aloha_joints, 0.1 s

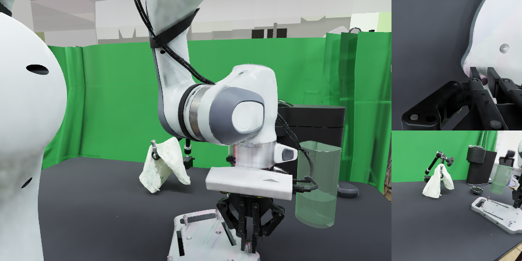R joints -16 11 -14 -154 2 164 -30, 346 -208 60, -3 -3 -100, 4 100 -3, 13. Camera -127 -261 388, 92 33 -20, 33 -94 0
[-0.275, 0.186, -0.236, -2.690, 0.038, 2.859, -0.517, 0.16]

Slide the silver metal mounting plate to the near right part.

[-0.360, 0.253, -0.220, -2.554, 0.068, 2.821, -0.672, 0.00]
